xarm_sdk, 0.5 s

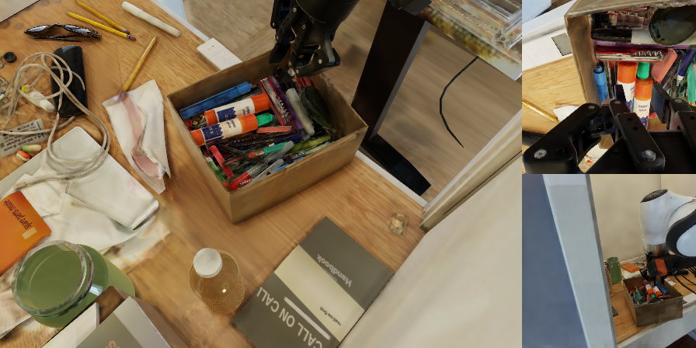R 566 97 148, 27 -22 -94, 29 95 -14, 31. Camera 835 373 572, -28 -34 -89, -77 64 0
arm.set_servo_cartesian([566.5, 96.6, 147.5, -171.7, 18.7, 165.6])
arm.set_gripper_position(303)

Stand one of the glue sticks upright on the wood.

arm.set_servo_cartesian([584.8, 84.1, 97.8, -171.8, 18.6, 165.3])
arm.set_gripper_position(300)
